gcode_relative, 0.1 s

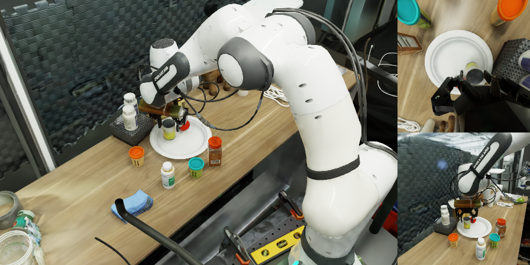R 647 52 45, -1 0 -100, 78 62 -1, 59. Camera -209 529 995, 58 -41 -71, -58 -82 0

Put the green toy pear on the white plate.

G91 G1 X-0.5 Y-0.3 Z11.8 A0.0 B0.0 C0.0 S63.3
